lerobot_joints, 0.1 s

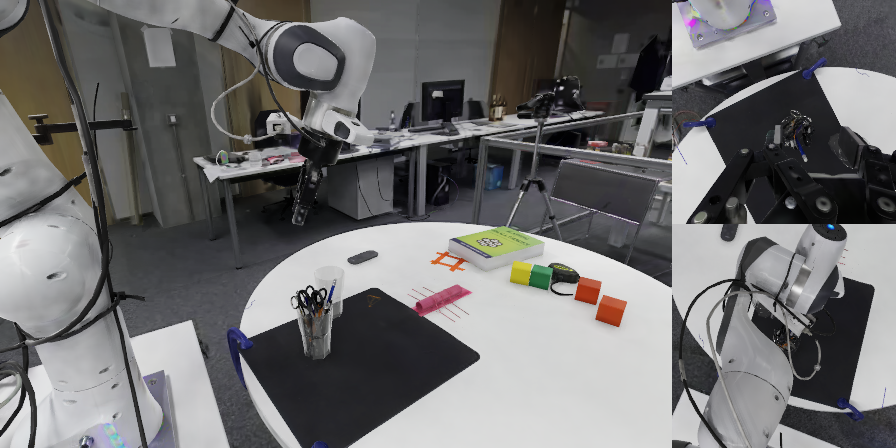R joints -2 -15 3 -130 10 96 20, 375 54 335, -33 14 -93, 37 93 1, 60. Camera 132 -586 579, 42 83 -37, 89 -46 -3
{"j1.pos": -1.8, "j2.pos": -15.2, "j3.pos": 3.5, "j4.pos": -130.3, "j5.pos": 9.8, "j6.pos": 95.9, "j7.pos": 19.9, "grip.pos": 69}

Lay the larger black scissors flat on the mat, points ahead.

{"j1.pos": -5.0, "j2.pos": -8.4, "j3.pos": -0.4, "j4.pos": -124.7, "j5.pos": 15.1, "j6.pos": 92.3, "j7.pos": 23.7, "grip.pos": 54}
